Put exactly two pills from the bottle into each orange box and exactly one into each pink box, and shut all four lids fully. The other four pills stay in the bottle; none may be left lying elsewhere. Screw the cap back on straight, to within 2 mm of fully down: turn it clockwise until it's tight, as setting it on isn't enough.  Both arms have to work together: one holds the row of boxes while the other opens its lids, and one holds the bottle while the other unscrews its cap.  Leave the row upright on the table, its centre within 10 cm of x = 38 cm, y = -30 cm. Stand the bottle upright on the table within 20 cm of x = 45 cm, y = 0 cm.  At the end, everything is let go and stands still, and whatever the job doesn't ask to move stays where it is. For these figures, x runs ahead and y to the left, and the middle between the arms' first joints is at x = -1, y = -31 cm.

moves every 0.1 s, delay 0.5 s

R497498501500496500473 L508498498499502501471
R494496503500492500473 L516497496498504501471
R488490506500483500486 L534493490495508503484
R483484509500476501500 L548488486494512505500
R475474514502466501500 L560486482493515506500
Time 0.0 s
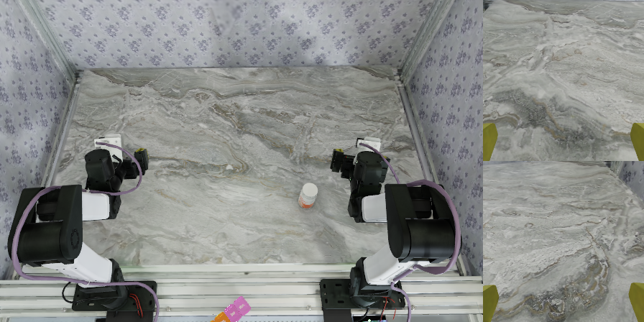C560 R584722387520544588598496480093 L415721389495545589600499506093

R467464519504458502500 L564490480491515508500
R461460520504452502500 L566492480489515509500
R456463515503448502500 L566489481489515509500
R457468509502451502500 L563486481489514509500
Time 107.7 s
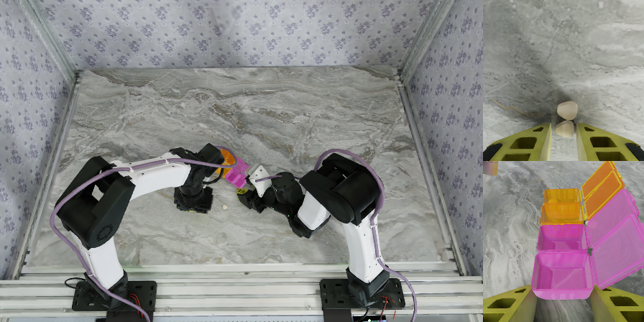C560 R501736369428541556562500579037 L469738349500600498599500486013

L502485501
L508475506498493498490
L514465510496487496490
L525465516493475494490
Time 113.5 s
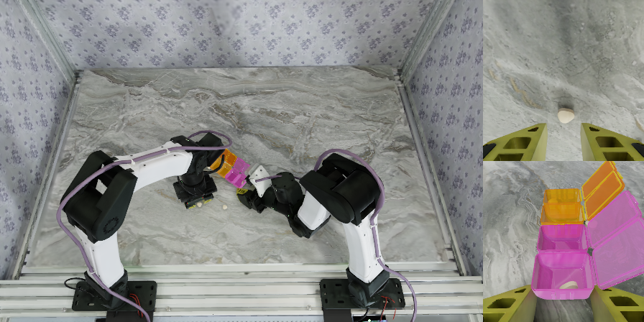C560 R501736369428541556562500579038 L470734352500600495592502539021

hold
hold
L500505499500500500506
L501509498500500500506
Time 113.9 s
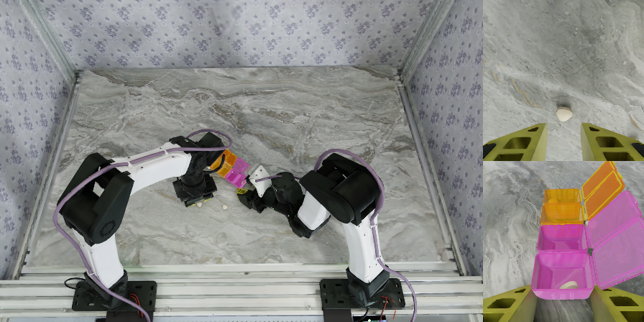C560 R501736369428541556562500579038 L470733353500600498593500538021

L501510498
L501508500
L501506502
L501506501
L500508500
L499509500
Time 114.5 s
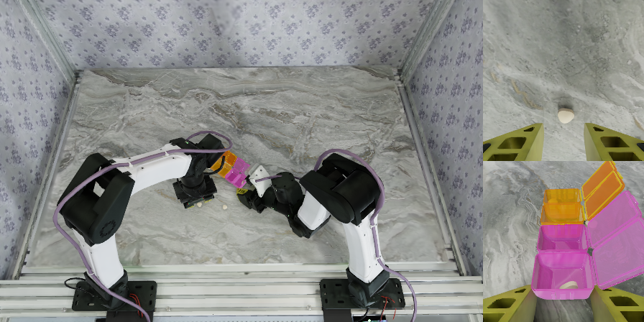C560 R501736369428541556562500579038 L470734353500600498593501537026

L499510499
L499510500
L499509499
L499509499
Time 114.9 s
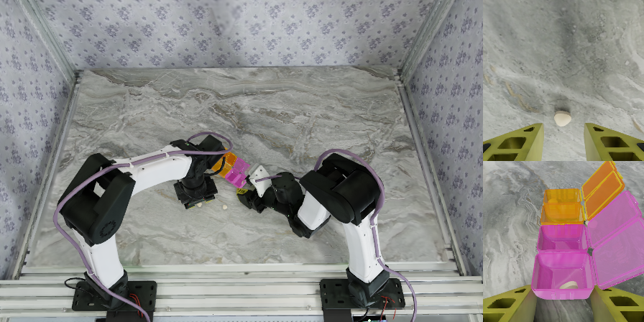C560 R501736369428541556562500579038 L471735353501600500593499537026

L498508499
L498508498498499502500
L498508498497499502500
L498508498498499502500
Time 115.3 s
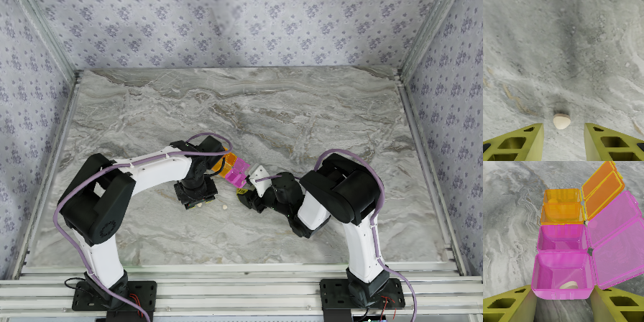C560 R501736369428541556562500579038 L471735353501600500593499537026

L499507499
L500503500
hold
hold
hold
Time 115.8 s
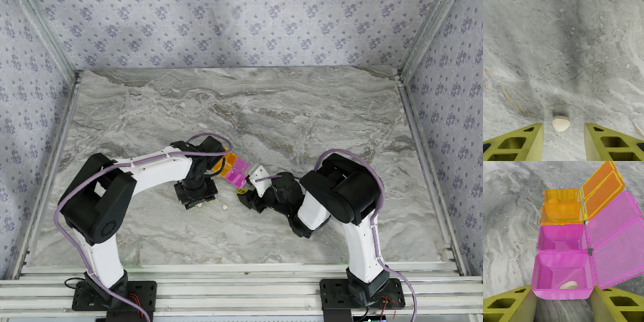C560 R501736369428541556562500579038 L471736353501600500593499537026

L500500500500499500479
L500500500500500500479
L500500500500500500491
hold
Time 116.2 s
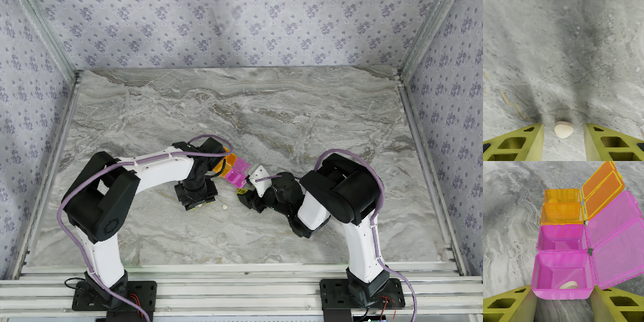C560 R501736369428541556562500579038 L471738353500600499593501537026

hold
hold
L501493500
L501487501500499499490
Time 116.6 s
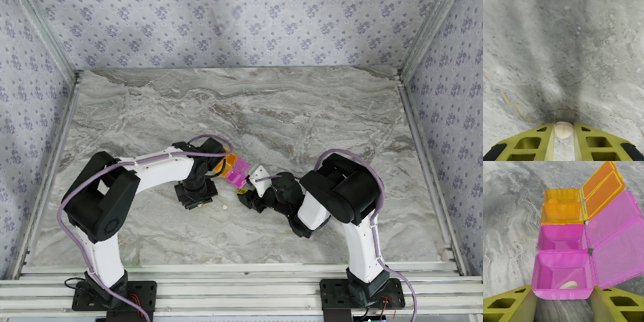C560 R501736369428541556562500579038 L471738353500600499593501538011

L507477506499495498490
L514467511499491497490
L527462523498483494490
L535465527495476492490
L540477528492470491490
L543484527490466490490
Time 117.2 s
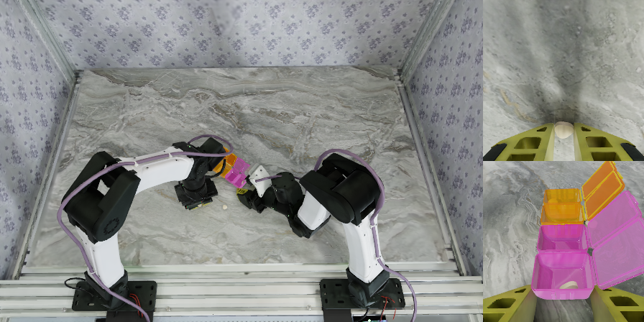C560 R501736369428541556562500579038 L471737353500600498593501538011

L538493521490469491490
L533498518490472491490
L521505508491481493490
L514510502493487495490
